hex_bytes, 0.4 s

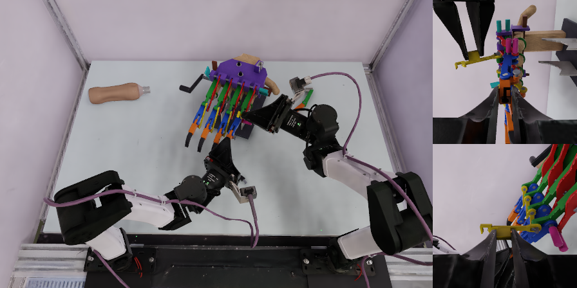R 75 696 499, -86 -8 51, 20 86 47, 17. L 21 754 442, 64 -7 77, 2 100 7, 13. Camera 958, -1 86 51, 100 1 0

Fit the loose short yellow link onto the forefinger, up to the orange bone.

7C77FD7EA8357F66B5FFF800800800800800800FFF
